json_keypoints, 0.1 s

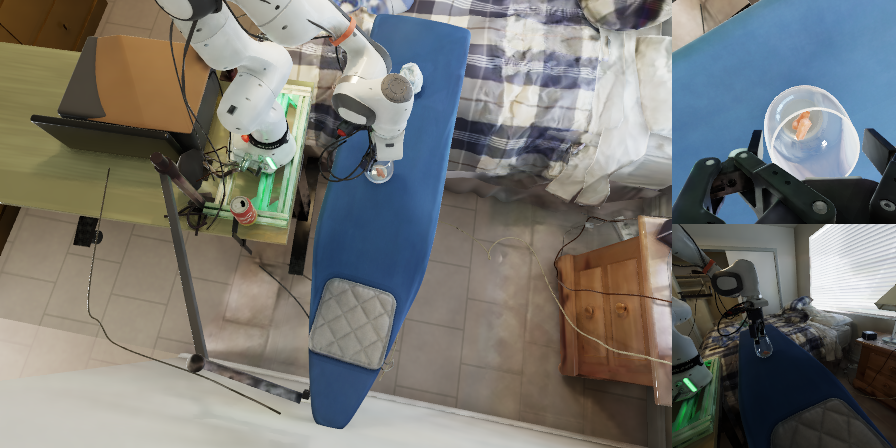R 337 -51 73, -1 0 -100, 53 85 0, 87. Camera 292 -563 1140, -4 27 -96, 99 15 0
{"arm": {"points": [337.8, -51.7, 193.1, 308.9, -96.6, 73.1, 365.4, -6.0, 73.2]}}

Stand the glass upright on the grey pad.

{"arm": {"points": [336.8, -51.9, 194.0, 319.4, -80.3, 74.0, 354.8, -23.6, 74.0]}}
